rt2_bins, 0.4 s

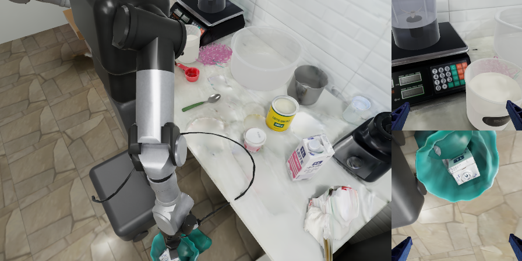R -190 -475 -207, -11 3 -99, -25 -97 0, 103. L 243 315 215, 94 -25 -25, -26 -97 1, 103. Camera -211 -710 858, 31 47 -82, 83 -55 0

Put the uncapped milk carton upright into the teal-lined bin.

0 124 126 172 119 95 109 0 128 128 128 128 128 128 0
